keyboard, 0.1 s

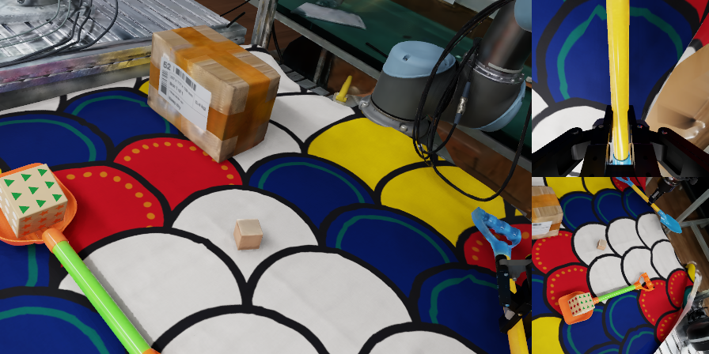R 401 405 308, 0 100 0, 95 -1 -32, 19. Camera 455, 13 61 78, 98 -21 0

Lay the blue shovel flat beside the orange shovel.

> a20 r4 s3 e6 x19
